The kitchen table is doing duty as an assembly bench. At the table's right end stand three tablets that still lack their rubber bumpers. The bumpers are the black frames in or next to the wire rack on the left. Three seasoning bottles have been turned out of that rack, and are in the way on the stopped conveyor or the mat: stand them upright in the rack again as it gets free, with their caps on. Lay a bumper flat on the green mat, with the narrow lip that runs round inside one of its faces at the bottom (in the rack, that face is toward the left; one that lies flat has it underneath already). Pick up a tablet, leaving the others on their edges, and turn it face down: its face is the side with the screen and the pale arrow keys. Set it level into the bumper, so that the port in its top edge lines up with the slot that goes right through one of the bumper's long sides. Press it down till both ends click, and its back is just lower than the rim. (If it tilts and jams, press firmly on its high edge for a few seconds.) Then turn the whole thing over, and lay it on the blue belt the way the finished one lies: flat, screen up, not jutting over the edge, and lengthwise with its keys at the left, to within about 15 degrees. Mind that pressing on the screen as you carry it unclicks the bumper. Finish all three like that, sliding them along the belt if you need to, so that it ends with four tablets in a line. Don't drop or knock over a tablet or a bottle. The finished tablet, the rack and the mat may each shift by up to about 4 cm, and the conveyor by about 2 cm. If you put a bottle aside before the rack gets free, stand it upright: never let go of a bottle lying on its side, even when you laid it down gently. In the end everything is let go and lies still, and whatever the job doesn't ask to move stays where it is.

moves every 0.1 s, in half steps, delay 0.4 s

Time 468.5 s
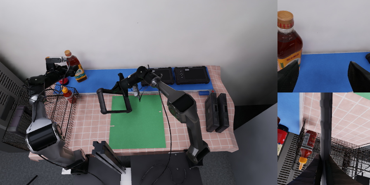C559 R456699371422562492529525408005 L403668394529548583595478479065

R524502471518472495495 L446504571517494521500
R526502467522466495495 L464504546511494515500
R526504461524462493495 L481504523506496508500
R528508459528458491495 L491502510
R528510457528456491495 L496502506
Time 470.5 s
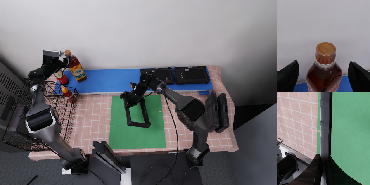C559 R477707348451584475584553512006 L388669412517538591598501482065

R533522474522450491495
R531520476522450491495
R531520478520448491495
R531518480520448491495
R533518480520448491495
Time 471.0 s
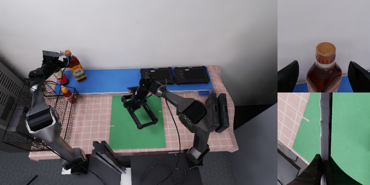C559 R483711344462589475576545547006 L388669412517538591598501482065

R533518480518450491495
R533518480518450491495
R533518482518448491495
R533518484518448491495
R531520488518448493495
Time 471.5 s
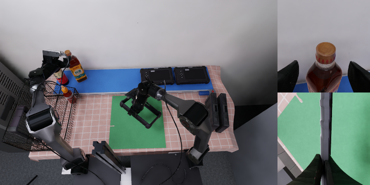C559 R488714341474594478556533576006 L388669412517538591598501482065

R531520488518450493495
R531522490518450493495
R528524491520448493495
R526526493520448493495
R526528493518448493495
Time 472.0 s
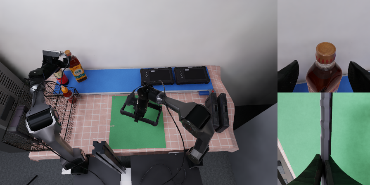C559 R494717337486597482528522594006 L388669412517538591598501482065

R524530493518448495495
R524530493518448495495
R524532493518448495495
R524532493516448495495
R518540497512460495495
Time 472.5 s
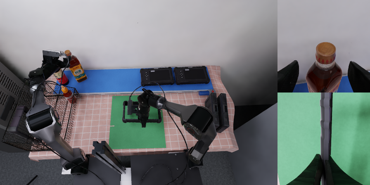C559 R499722335494599490495510599006 L388669412517538591598501482065

R510542499508474496495
R506540500506484498495
R504538500504488496495
R506536500502490496495
R506532500502492496495
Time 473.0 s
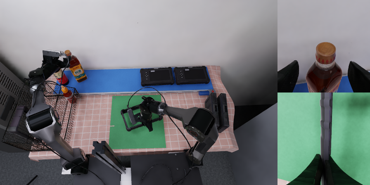C559 R503728333499600498464502593006 L388669412517538591598501482065

R506530500502492496495
R506530500502492496495
R506530498502492496495
R506526498500492496495
R506520498500494496495
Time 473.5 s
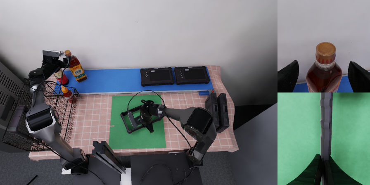C559 R504733333499600500459499591006 L388669412517538591598501482065

R506514500
R504512500
R506512500
R506512500
R504510498
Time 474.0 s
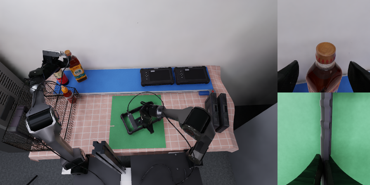C559 R504736333499600501456499590006 L388669412517538591598501482065

R502506498
R502504500
hold
hold
hold
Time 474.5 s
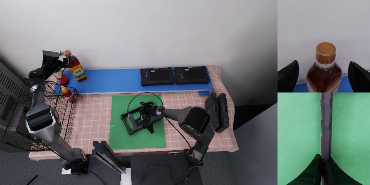C559 R504737333500600501455499589006 L388669412517538591598501482065

R502502500500500500530 L503504516
R502502500500500500530 L506510532
R500502500500500500521 L510516543
L510518547
R508468502500506500500 L508514540500498498500
R516438505500512500500 L506510536
R520414507500514502500 L504510532
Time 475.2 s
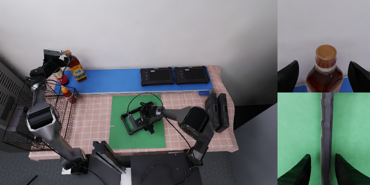C559 R504737333500600501454499589033 L388670416517538591598501481065

R516432509500512502500 L503506520
R533448514500526502500 L501502510
R553458519500540502500
R571460522500550502513
R579466520498552502513
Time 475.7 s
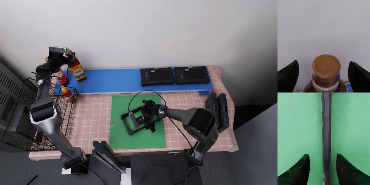C559 R506730334500600502457499590034 L390673424516538591598502482065

R581470518498552502507 L502500500498500498460
R579472518500552502500 L502500500498500498460
R577472516500552502500 L500500500498500500460
R577474516500554502500 L500502498500500500466
R577472514500554502500 L500502500500500498466
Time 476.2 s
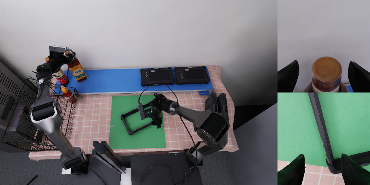C559 R518723338499600503482497598047 L390673424516538591598501482058

R577470514500552502500 L500502500500500500466
R577470512502552502500
R577470512502552502500
R576472510502552502500
R576472508502552502500
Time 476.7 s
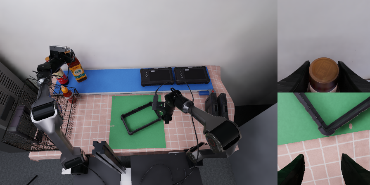C559 R534718343499600505518495598047 L391673425517538591598500482034

R574474506502552502500 L500472500
R574474506502550502500 L500442500502500500490
R552480503502536502500 L500442500
R550480505502536502500 L500416498506500500490
R556476507504540502500 L502386494510500501490
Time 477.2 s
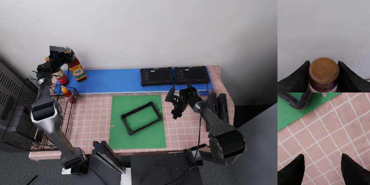C559 R549713346499600508551494586047 L391673425517538591598500482034

R546478506504534502500 L504388494512500501490
R548474508504534502500 L503362490518498501490
R556470509506540502500 L499336490522494503490
R542474506504532500500 L497342490524494503490
R524478503504520500500 L495358488524494503490
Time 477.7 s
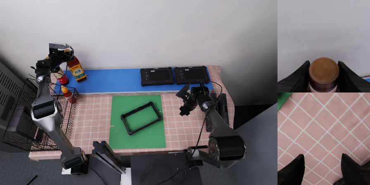C559 R561711347501600508572494569047 L390673426518545588598498481034

R534474504506526500500 L497382488524494503490
R556468507508538502500 L497394488524494503490
R572462508508548502500 L497398490524494503490
R574462508508550502500 L495398490524494505490
R574468506506552504500 L497398490524494505490
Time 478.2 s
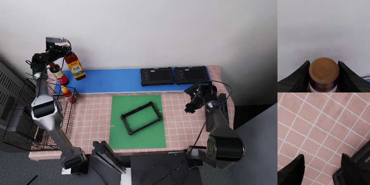C559 R569709348502600510584493554047 L391665426519546587598496480034

R574476504504552504500 L497398490524494503490
R572488502502550506500 L497406490522494503490
R564496501502544506500 L496424492518494503490
R554498501500538506500 L496452496512496501490
R542500504502530506500 L496482500506496500490
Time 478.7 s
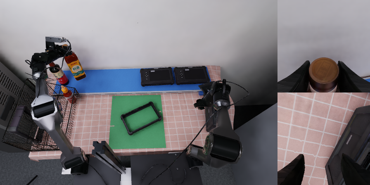C559 R584703349506599513596491526047 L391663426519546587598497480034

R534500504502526504500 L496504502
R528500503502520504500 L498514504
R524498507504518504500 L498514502
R522498507504516502500 L500512502
R520496509504514502500 L500508502
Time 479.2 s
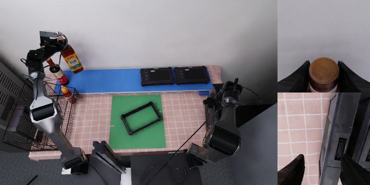C559 R596704348506599509600494501047 L390650425516537592598500483034

R520496509504514502500 L500504502
R520496509506514502500
R514494509506512502500
R510492509506510502500
R505492510504508500500
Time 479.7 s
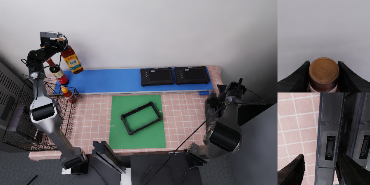C559 R600706347505600507600495492047 L390652425516538591599500483034

R503492510504506500500
R501492510504506500500
R502490508506504500500
R502492508
R500494506
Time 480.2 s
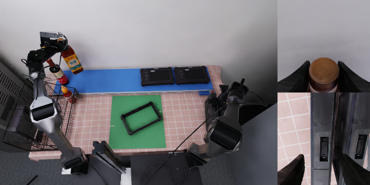C559 R602707347505600507599496488047 L390652425516538591599500483034

R502496502
hold
hold
hold
hold
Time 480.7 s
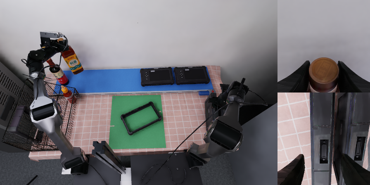C559 R602706348505599509599496486047 L390652425516538591599500483034

hold
R498510504498500502500 L497476482498492498490
R498524508496502504500 L494452464498484496490
R499528510 L492442460498482496490
R498538508496502504500 L489428447500478496490
R496544504496500504500 L487424441500476496490
R494542502496500504500 L489436447500478496490
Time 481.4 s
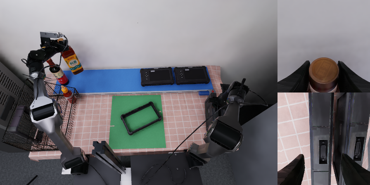C559 R602706349505599509599497485047 L390652424514539591599499485034

R492544500496500504500 L483436447500478498490
R492548498496498504500 L475434445502474498490
R492544498496498504500 L472444453502476498490
R492532496496498504500 L463440450504472500490
R494520496 L455438448504468502490
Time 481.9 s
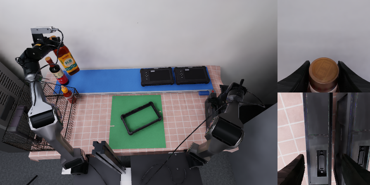C559 R603711350504599509599497484047 L387639415502540592600497499034

R492514496 L452444451504470502490
R492514496494498502500 L445444447506466504490
R492514496494498502500 L437444441506462504490
R494514494494498502500 L441452447506466502490
R494512496496498502460 L437456443504464504490
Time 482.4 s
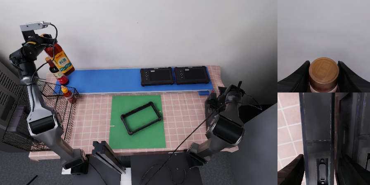C559 R603716351504599510599498483047 L383629405488541590599496515034

R496508496498498502460 L433458436504460504490
R498504498498498500465 L437464441504464504490
R498504498498500500465 L429468438504462506490
R498504498498500500465 L423470436504460508490
R498504498 L429474444504464508490
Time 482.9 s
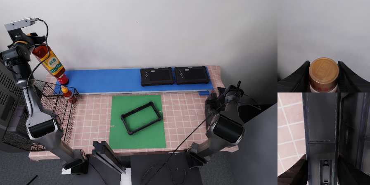C559 R602717350503600508599499483035 L375621395470541586594497534034

L419482448503462510490
L411488449501458510490
R498504498 L418490456501462510490
L416500462501464510490
R498504498 L412510467499464510490
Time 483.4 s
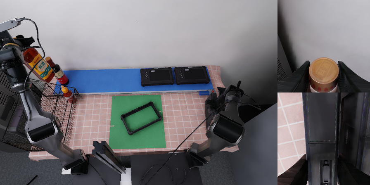C559 R602717350503600508599499483035 L364617384452542577584497554034

L421514478500470508490
L431512484499474510490
R496482500 L450506493499482510490
R494466500 L464500498501488510490
R494454500 L472496499501492510490
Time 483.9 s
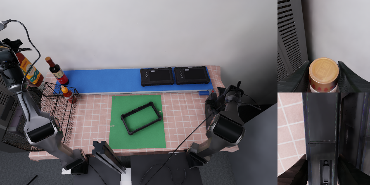C559 R602717350503600508599499483035 L352617376436541565571498570034

R498456502 L476494499501494510490
R504452506506500496490 L476492499499494510490
R503450510508500494490 L476492497499494510490
R505446510508500494490 L480492497499494510490
R505446510508500494490 L484494497500496508490
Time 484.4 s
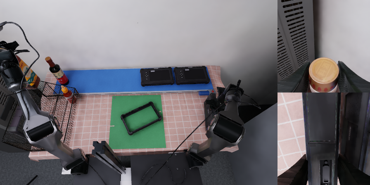C559 R601716349500600505599500484035 L347620375432541561566498575034

R504448508508500494490 L492498498
R502450508508500494490 L496502500
R504450508508500494490
R504454508508500494490
R504460508508500494490
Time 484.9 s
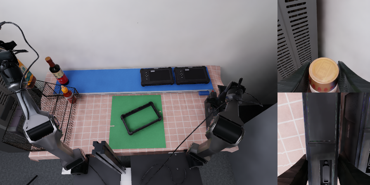C559 R600712349500600505599500484035 L344618375429538559565501576034

R506464508508500494490
R506466508508500494490
R506468508508500494490
R506468508508500494490
R506474506506500494490
